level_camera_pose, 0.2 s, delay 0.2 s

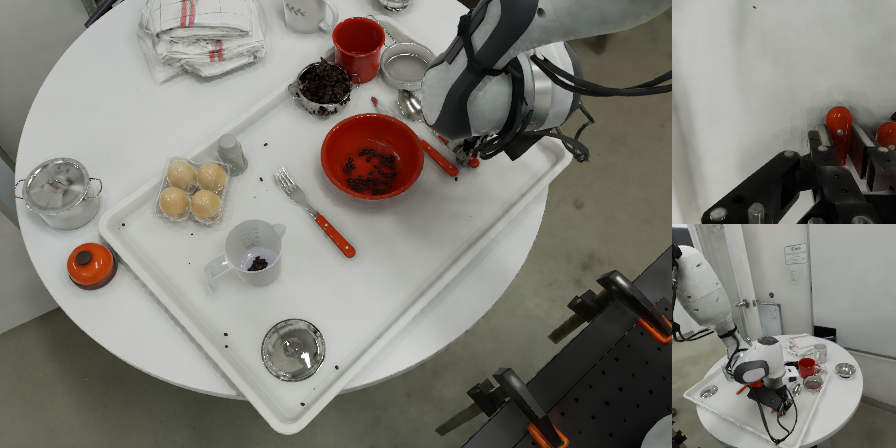R 220 807 544, 0 100 0, -75 0 -66, 16. Camera 828, 0 89 46, 100 0 0
R555702386500600500425500434016

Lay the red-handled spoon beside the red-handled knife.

R555701386500600500425500434000
